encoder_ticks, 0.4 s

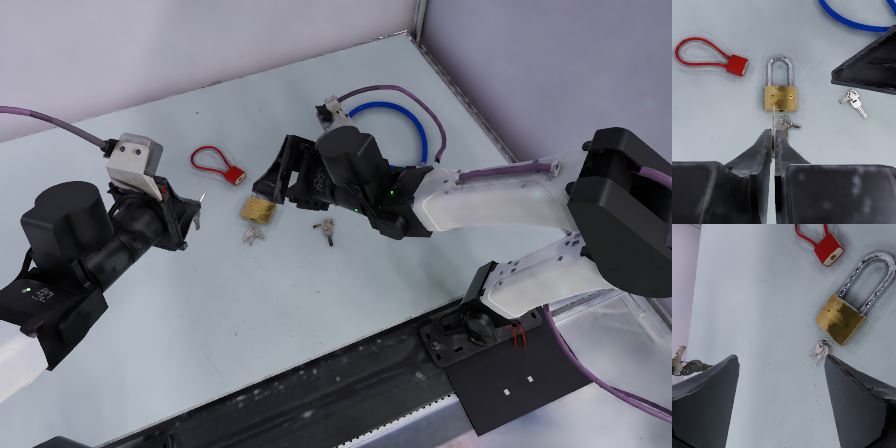R joints 37 74 32 20 6 53, 306 -64 142, 81 46 -37, 8 -70 -71, 65. L joints -38 66 39 7 3 -4, 288 66 190, 71 -63 -32, -64 -77 9, 1. Camera -111 -10 700, 48 -18 -86, -37 -93 -1
2472,2893,2412,2274,2120,2646,65,1616,2800,2491,2133,2087,2005,1

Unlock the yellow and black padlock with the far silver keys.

2432,2891,2524,2013,2104,2398,65,1599,2781,2460,2124,2047,2049,0
